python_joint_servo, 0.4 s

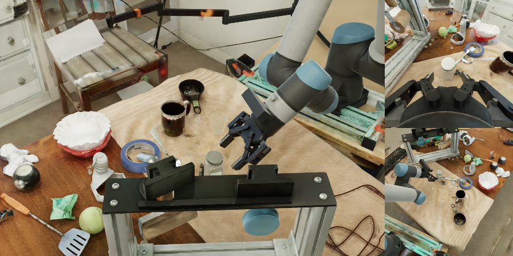R joints -175 -69 133 -196 -105 15, 554 119 103, 67 -20 -71, -28 -96 0, 75. Camera 1086 731 910, -42 -62 -67, -83 56 0
arm.servo_j([-3.055, -1.207, 2.313, -3.423, -1.831, 0.267])
arm.gripper.move(0.075)

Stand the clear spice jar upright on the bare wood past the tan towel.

arm.servo_j([-3.071, -1.121, 2.263, -3.462, -1.830, 0.265])
